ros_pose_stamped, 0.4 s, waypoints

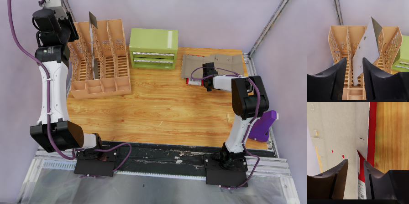R 464 -289 47, 55 -54 -64, -73 7 -68, 31. L 397 403 423, 96 22 -17, 22 -97 1, 29. Camera -197 22 895, 50 3 -87, 7 -100 0
right_pose: {position: {x: 0.4638, y: -0.2887, z: 0.0466}, orientation: {x: -0.539, y: 0.728, z: -0.419, w: 0.064}}
right_gripper: {position: 0.0309}
left_pose: {position: {x: 0.3970, y: 0.4033, z: 0.4232}, orientation: {x: -0.760, y: -0.090, z: -0.640, w: 0.069}}
left_gripper: {position: 0.0294}

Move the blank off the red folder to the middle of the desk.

right_pose: {position: {x: 0.4635, y: -0.2895, z: 0.0478}, orientation: {x: -0.535, y: 0.729, z: -0.422, w: 0.061}}
right_gripper: {position: 0.0085}
left_pose: {position: {x: 0.3910, y: 0.4032, z: 0.4199}, orientation: {x: -0.768, y: -0.091, z: -0.630, w: 0.068}}
left_gripper: {position: 0.0293}
